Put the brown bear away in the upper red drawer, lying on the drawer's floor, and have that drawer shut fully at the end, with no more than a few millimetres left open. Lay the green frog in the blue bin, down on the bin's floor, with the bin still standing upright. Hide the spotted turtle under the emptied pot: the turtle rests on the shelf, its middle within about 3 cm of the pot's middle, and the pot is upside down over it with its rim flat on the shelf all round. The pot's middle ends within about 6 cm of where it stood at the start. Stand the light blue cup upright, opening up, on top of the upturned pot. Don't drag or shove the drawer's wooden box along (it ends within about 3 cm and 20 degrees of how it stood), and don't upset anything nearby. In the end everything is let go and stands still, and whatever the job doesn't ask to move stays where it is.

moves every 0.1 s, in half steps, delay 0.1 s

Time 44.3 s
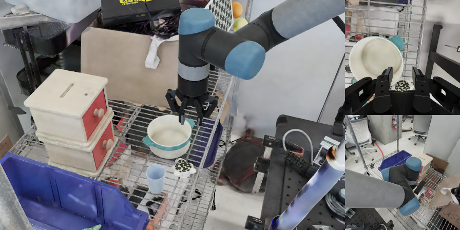C542 R510660422499600501597501476035

hold
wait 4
R499518501
R499536501
R499554501
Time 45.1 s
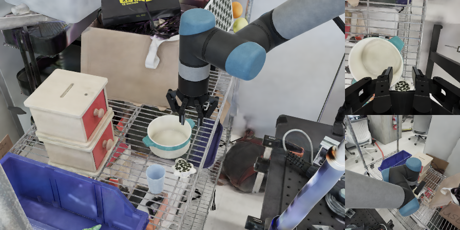C542 R511662422499600501597502476035

R500556500
R500552500
R501546499
R501532499
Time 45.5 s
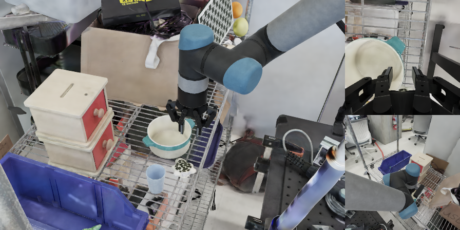C542 R510671422499600501597502476035

R501520499
R501508499499498499465
R501504499499498499465
R501504499499500499466
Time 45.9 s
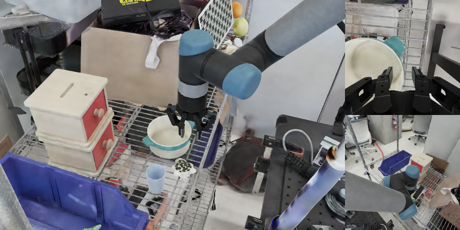C542 R510673422499600501597501477027

R500502500500500500481
hold
R500502500500500500495
R500502500499500499495
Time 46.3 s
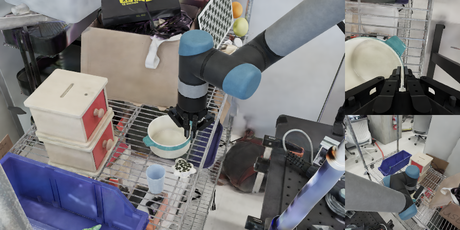C542 R511673422499600501597501477005

hold
hold
hold
R507482507
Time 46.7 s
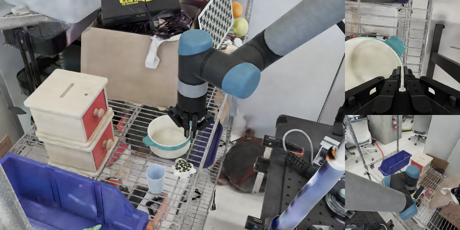C542 R510673422499600500597501477005

R515464516500502500495
R540462553500504500495
R561476582501506501495
R568502590501506501495
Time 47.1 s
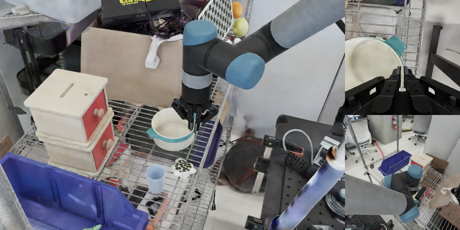C542 R517668430500600500597500475005

R559520574501506501495
R532528541
R513526518
R500514500
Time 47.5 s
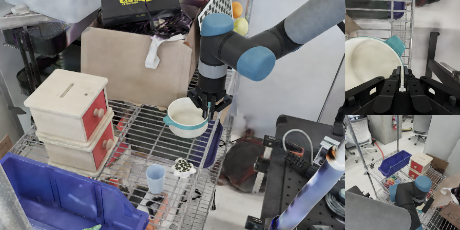C542 R524672440499600501596501472005

R499506499
hold
hold
R500498497499500501525
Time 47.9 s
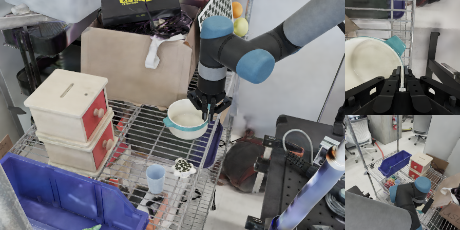C542 R524673440499600501596501472005

R500498497499500501525
R500498500500500500525
R500498500500500500514
hold
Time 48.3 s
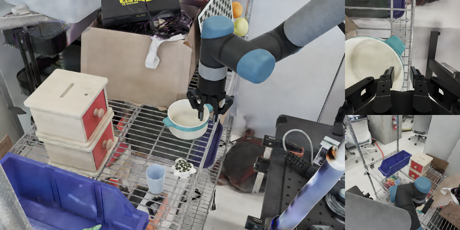C542 R524673440499600501596501472030

hold
hold
hold
R499476501
R500454500
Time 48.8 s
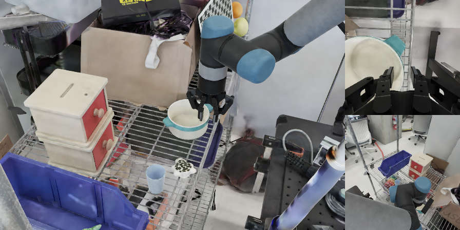C542 R524673439499600500596501472030

R482436468500490500540
R464434433500482500540
R439456391501470499540
R430476372501466499536
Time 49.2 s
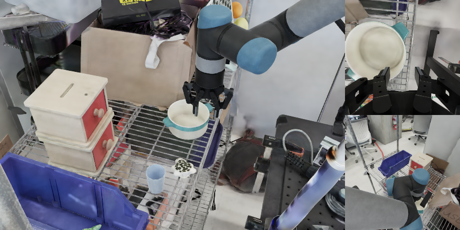C542 R519661429499600500598501481057

R426500362501462499523
R429506368500464500510
R447518400500472500500
R465526432499482499500
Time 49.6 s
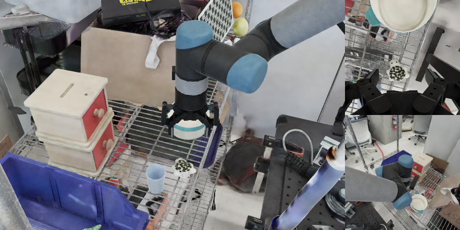C542 R506662406499600500600500503080

R484520471499492499500
R494512487
R499502499
hold
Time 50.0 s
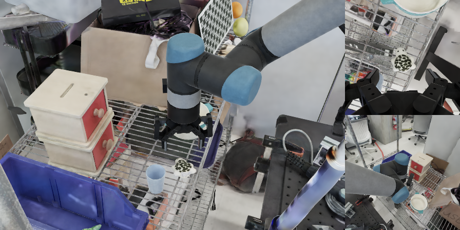C542 R505664402500600500600500507080

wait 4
R499530499
R500556497
R502578496
R503578497
R503568497
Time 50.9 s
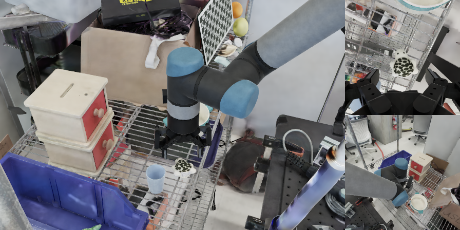C542 R504676402500600500600500507080

R503556497
R503534497
R503520497
R501506499500500500484
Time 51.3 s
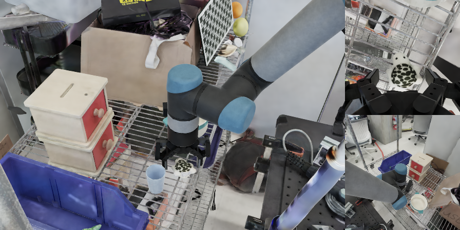C542 R505683402500600500600500507080

R501502499500500500484
R503500497500500500476
R503500497500500500490
R503498497500500500480
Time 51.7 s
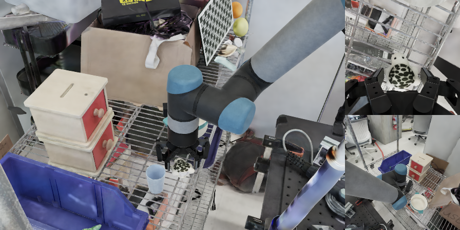C542 R505683402500600500600500507056

R500496500500500500488
R500498500500500500489
R500498500500500500492
R500498500500500500492
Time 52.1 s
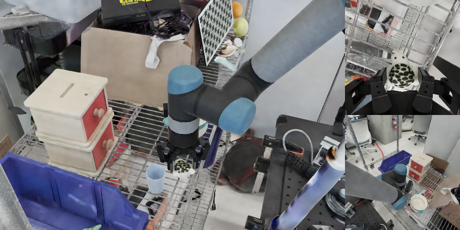C542 R505683402500600500600500507052

R500498500500500500492
R496480504
R492462510
R465460542
R441470575
R430498590500500500460
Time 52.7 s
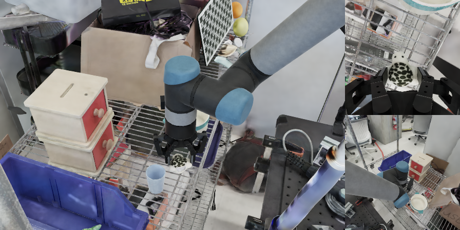C542 R499677408500600500600500507043

R441518581500500500460
R468534548500500500460
R488534522500502500472
R500500500500500500488
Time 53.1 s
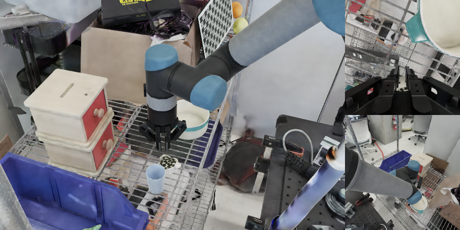C542 R492681418499600500600501507003

R500500500
hold
R500510503
hold
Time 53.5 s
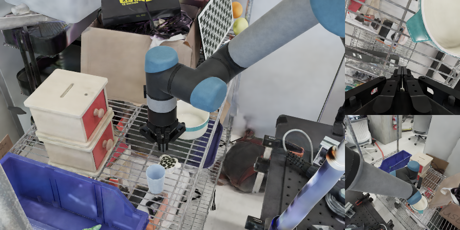C542 R491681417499600500600501508001

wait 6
R501476501
R500454500
R506426471493478498540
R511416441487456498540
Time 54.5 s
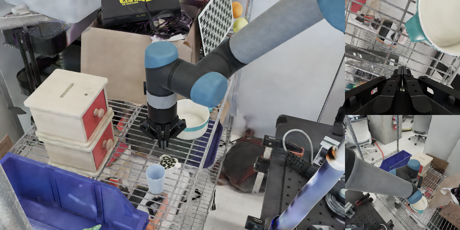C542 R492676417500600499600500509001

R515446433486450496540
R511488444490462498540
R507512469494480497540
R502504485497492500539
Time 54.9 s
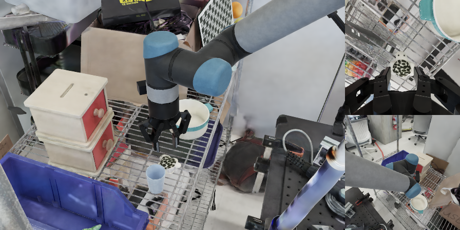C542 R494669407503600492594500535054

R500500494500498500526
R499500496500500500513
hold
hold
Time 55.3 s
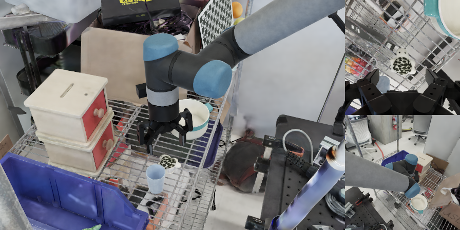C542 R494669406503600492594500535080

hold
hold
R502520496496500498500
R503542492492502497500
R505556490492502497500
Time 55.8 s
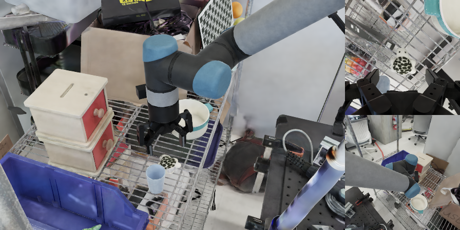C542 R494673405504599489594500535080

R503556492493502498500
R502552496
R502548496
R504532499
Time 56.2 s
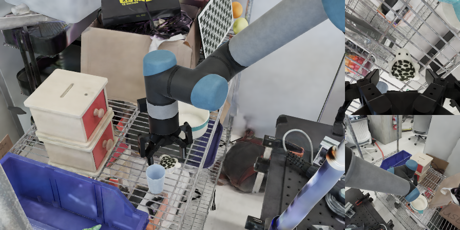C542 R495682404505599487594500535080

R504518499
R503508500500502500484
R501504499500502500484
R503504500500502500476
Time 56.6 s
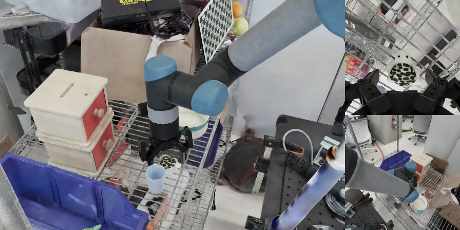C542 R495683404504599487594500534065

R503502500500500500490
R501502501500500500491
hold
hold
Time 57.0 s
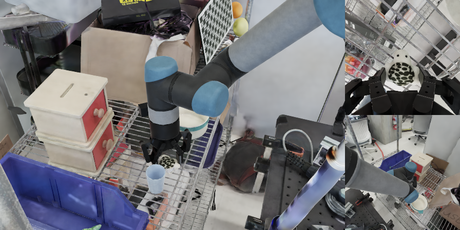C542 R495684404504599487594500534055

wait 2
R496500517500514500500
R496500534500528500500
R492500551500540500500
R490500555500544500500
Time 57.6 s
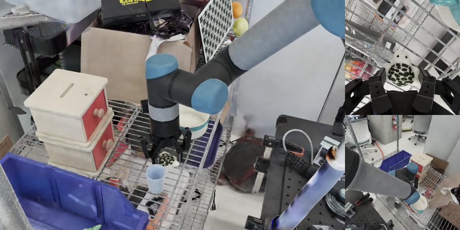C542 R494684408503599486598500521055

R489500553500542500500
R491500549500540500500
R496500531500524500500
R498500513500510500500
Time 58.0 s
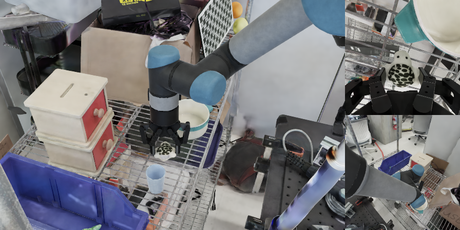C542 R493684416500599486600500499055

hold
hold
R499500501500500500513
R499500501500500500513
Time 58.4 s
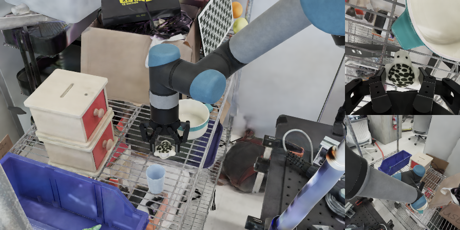C542 R493684417499599486600500496055

R500500500500500500513
hold
hold
hold
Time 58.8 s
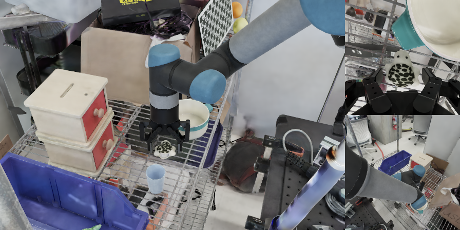C542 R493684417499599486600500496068

hold
R500478503
R500456506
R503412519501494504500
R509384527501488507500
R529372547502464526487
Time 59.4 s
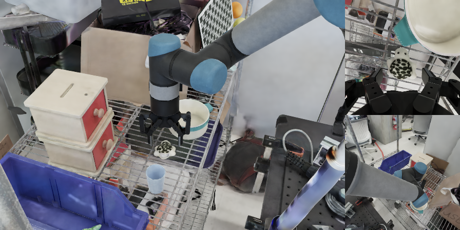C542 R494671420498599486600502500068

R545384559504444540487
R560420567506424554488
R562450565507420556500
R566484561507418558500
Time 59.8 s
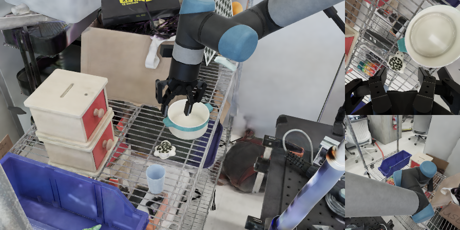C542 R503656430476596483587529540055

R568494560507418558500
R568510557513420559500
R568514557518422559500
R568524554530432562500
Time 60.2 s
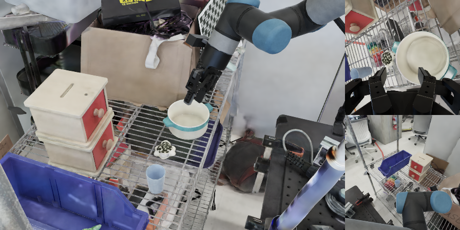C542 R514656440456586472547548574055

R568524554536438567500
R567528553542444570500
R564528553542442570500
R561530550541444569500
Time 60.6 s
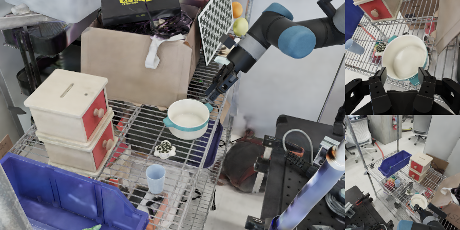C542 R526661450435569468494537593055

R559528547539444567500
R539526534531458553500
R523522522525470539500
R508514509512486519500
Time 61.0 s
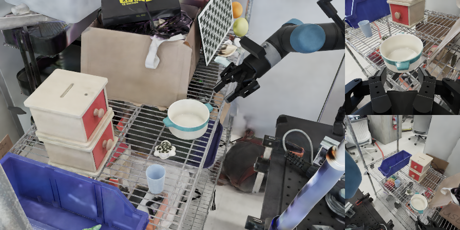C542 R535665457424550459456506590055

R504506504504494507500
hold
hold
hold
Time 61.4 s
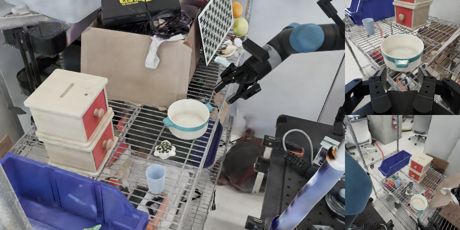C542 R536667458423547457452500588055

hold
R486510491
R470518482
R463522477
R466518480
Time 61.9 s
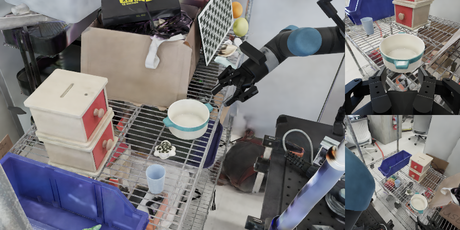C542 R533668456423547457452500588055

R470518482
R471518480
R481512485
R488506489
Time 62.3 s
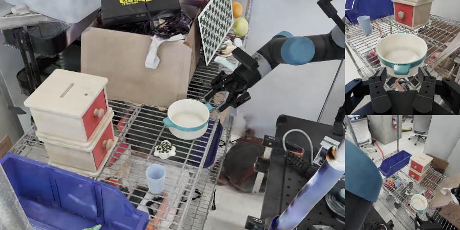C542 R528672454423547458452500588055

R495502494500502500460
R496502496500502500460
R499500496500500500460
R500498497500500500461
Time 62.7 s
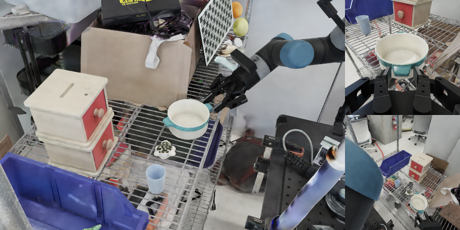C542 R527672453422547458453500588024

R500498497500500500476
R500498500500500500476
R500498500500498500476
hold
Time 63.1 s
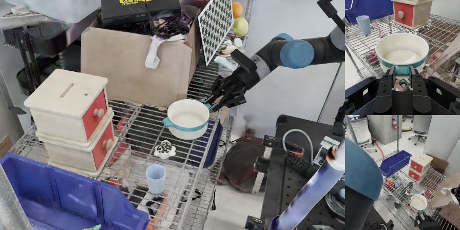C542 R527672453422547458452500588024

hold
hold
hold
R496478498496502498490
R494458497494504497490
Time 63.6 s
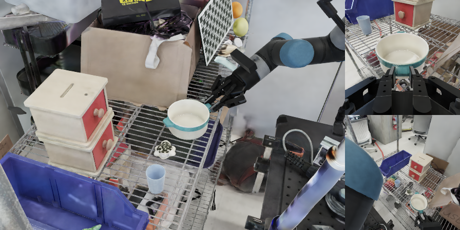C542 R527671453423547458452501588024

R484438485471518483490
R474432475450530472490
R462430464430544461490
R459432461424548458490
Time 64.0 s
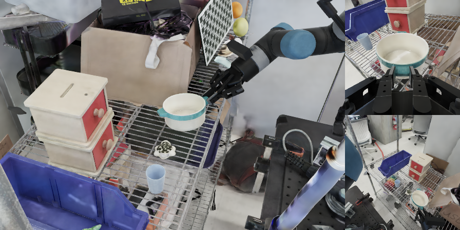C542 R523660449423548458469530590024

R458440460419552455490
R458444460419550455490
R458450460419550455490
R458454460420550456490
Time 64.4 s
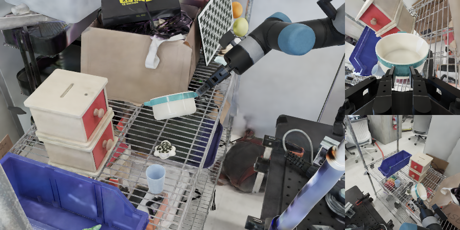C542 R515649442423548458512575565024

R458464460419552455490
R458470460420552456490
R458480457419552455490
R458484457420550456490
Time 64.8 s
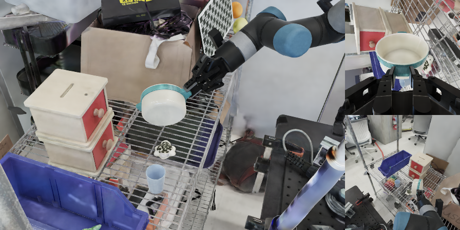C542 R507644435423549459549586511024

R458494457419550455490
R458498460420552456490
R458508460419552455490
R458514460420552456490
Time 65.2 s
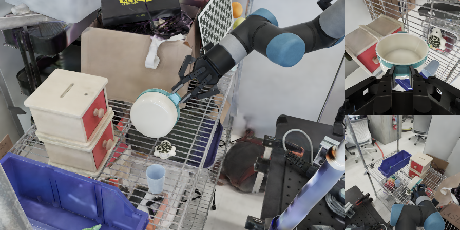C542 R500643427424550459564560452024

R460522458420550456490
R461524460423550457490
R470522467438540464490
R477516475455530474490
